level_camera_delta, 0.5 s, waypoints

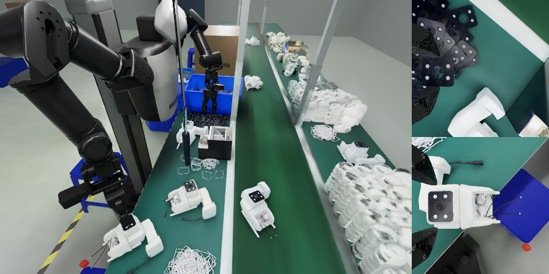R -287 675 384, 2 100 -5, -58 5 82, 64. L 23 723 1158, -5 94 -33, -88 -20 -44, 44. Camera 819, 0 62 78, 100 0 0

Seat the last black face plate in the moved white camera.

R500488502501499499501 L485480490499474509494
